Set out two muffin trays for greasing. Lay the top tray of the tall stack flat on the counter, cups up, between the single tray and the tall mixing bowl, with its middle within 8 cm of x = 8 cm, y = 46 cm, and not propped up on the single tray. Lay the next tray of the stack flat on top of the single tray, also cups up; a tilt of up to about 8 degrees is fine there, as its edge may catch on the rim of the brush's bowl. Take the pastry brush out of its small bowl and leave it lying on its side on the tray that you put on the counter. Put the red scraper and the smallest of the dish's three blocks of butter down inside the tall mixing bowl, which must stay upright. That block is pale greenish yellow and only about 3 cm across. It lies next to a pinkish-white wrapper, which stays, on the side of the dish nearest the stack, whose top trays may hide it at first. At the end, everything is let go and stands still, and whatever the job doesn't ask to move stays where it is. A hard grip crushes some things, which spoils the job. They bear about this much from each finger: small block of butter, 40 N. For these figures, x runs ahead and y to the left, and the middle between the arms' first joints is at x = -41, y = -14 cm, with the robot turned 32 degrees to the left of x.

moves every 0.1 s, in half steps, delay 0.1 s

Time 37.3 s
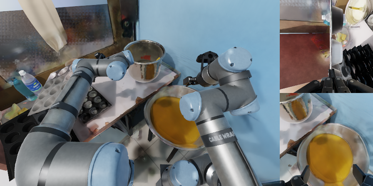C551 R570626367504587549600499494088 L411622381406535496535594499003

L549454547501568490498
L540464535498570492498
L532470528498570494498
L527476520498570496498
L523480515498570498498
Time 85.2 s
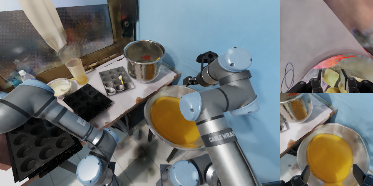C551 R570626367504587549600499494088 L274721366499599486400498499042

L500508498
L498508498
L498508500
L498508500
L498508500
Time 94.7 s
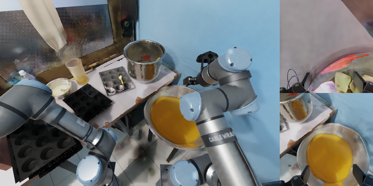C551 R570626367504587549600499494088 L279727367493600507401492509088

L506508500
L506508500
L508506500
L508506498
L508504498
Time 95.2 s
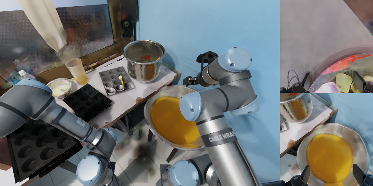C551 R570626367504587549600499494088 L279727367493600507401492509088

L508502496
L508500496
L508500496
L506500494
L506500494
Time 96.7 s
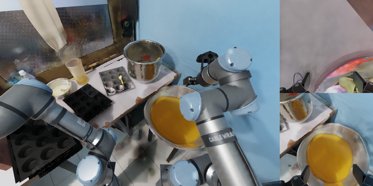C551 R570626367504587549600499494088 L282728365493600507401493509088

L506498494
L506498494
L504500496
L502500496
hold
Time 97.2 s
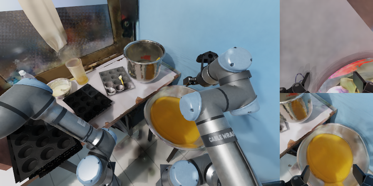C551 R570626367504587549600499494088 L283727364493600507401493509087

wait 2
L506478494
L511458489
L513448489488508501500
L513444489476514503500
L510454493464520506500
L506464500453526509500
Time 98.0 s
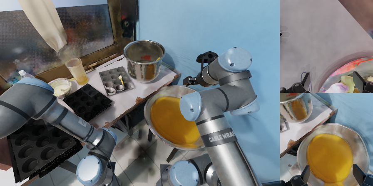C551 R570626367504587549600499494088 L284722363493600503401493512087

L504474504449528511500
L504480506445530511500
L504488508443530511500
L504490508443530511500
L502490508443532511500
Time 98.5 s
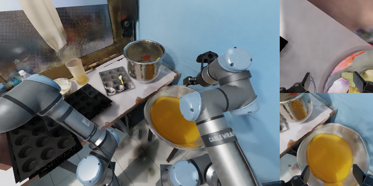C551 R570626367504587549600499494088 L285718363486597479404493527087

L502490508443532511500
L501488510441532510500
L501488510441532512500
L501488510443530513500
L501488510443530511500
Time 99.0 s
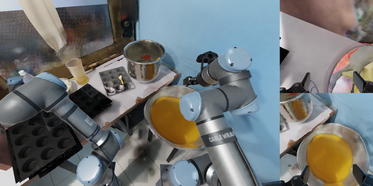C551 R570626367504587549600499494088 L285716364476586454410498544087

L501490510451526509500
L502492508459522508500
L500496508472516506500
L500500506482510503500
L500502504490506501500
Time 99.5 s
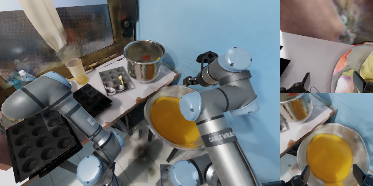C551 R570626367504587549600499494088 L285714365466572440416505554087

L500502504494504502500
hold
hold
hold
hold
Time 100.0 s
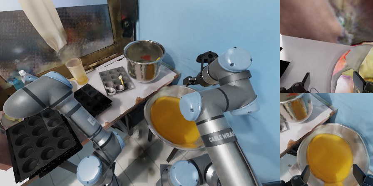C551 R570626367504587549600499494088 L285714365463569438418507556087

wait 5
L500502498
L500504500
L500506500
L498508500
L498508500
L498510500
L498508500
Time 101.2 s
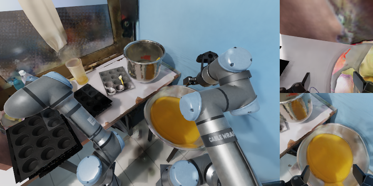C551 R570626367504587549600499494088 L285715365463569438418507557087

L498508500
L498508500
L498508500
L498508500
L498508500
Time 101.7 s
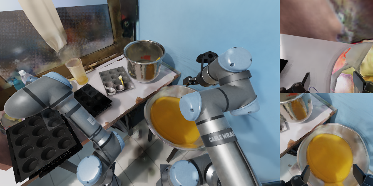C551 R570626367504587549600499494088 L285716365463569438418507557087

L498508500
L498508500
L498508500
L498508502
L498508502
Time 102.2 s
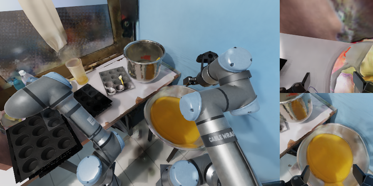C551 R570626367504587549600499494088 L285718365463569438418507557087

L498508502
L498508502
L498508502
L498508502
L498508502
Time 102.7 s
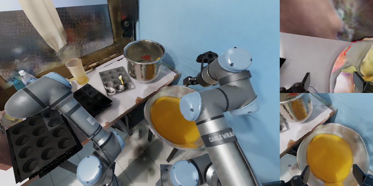C551 R570626367504587549600499494088 L285719365463569438418507557087

L498508502
L498508500
L498508500
L498508500
L498508500
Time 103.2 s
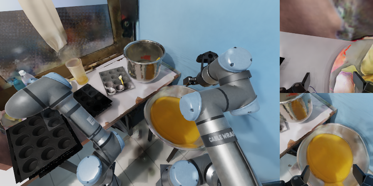C551 R570626367504587549600499494088 L285720366463569438418507557087

L500508500
L500508500
L500508500
L498508498
L498506496
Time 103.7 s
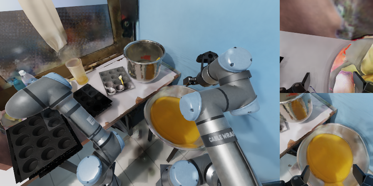C551 R570626367504587549600499494088 L285721366463569438418507557087

L496504494
L498502494
L496502494
L496502494
L496500494
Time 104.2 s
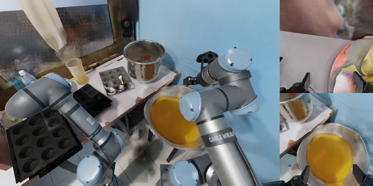C551 R570626367504587549600499494088 L284722365463569438418507557087

L496500494
L496500492
L496500492
L496500492
L497500490
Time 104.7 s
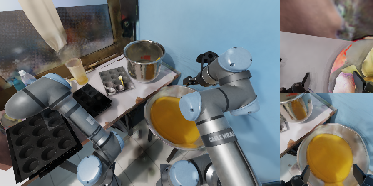C551 R570626367504587549600499494088 L284722365463569438418507557088

L500500500
L500500500
L502498502
hold
L500496500
L498496498
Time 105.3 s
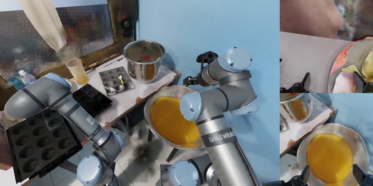C551 R570626367504587549600499494088 L284722364463569438418507557088

L498496498
L496496496
L496496494
L494494494
L495494492
L496494492
L496496492
L496496492
L496496492
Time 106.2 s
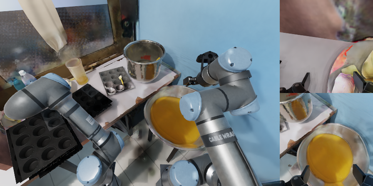C551 R570626367504587549600499494088 L283722363463569438418507557088

L496496492
L496494492
L495494492
L496494492
L496494492
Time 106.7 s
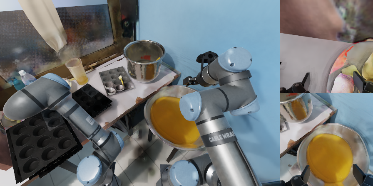C551 R570626367504587549600499494088 L283722362463569438418507557088

L496494492
L496494492
L496494492
L496494492
L496494492
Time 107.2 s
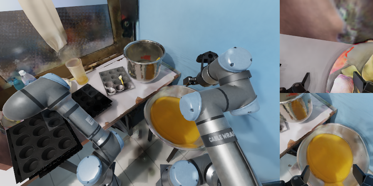C551 R570626367504587549600499494088 L282721361463569438418507557088

L496494492
L496496494
L498496494
L498496496
L498496496
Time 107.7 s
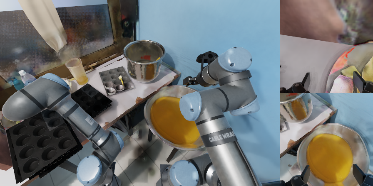C551 R570626367504587549600499494088 L282721360463569438418507557088

L498496498
L500496498
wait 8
L504490502504498500500
L506478504508494498500
L506474504518486497500
L506474500528480494500
L502474498537472492500
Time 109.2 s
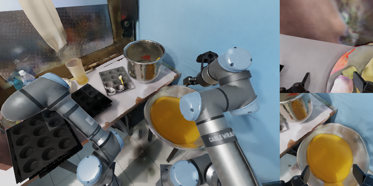C551 R570626367504587549600499494088 L283719360465571439417506555088

L500476496543468493500
L500476496545466491500
L500476496547464491500
L496476500549462491460
L492478502549462491460
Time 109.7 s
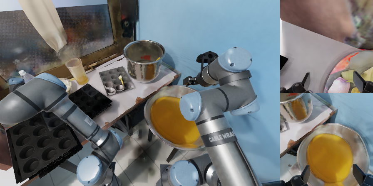C551 R570626367504587549600499494088 L283716360477584451409499541088

L484482505543466493460
L480488507536472494490
L477492509530478494475
L477494511524482495491
L477496511520486495500
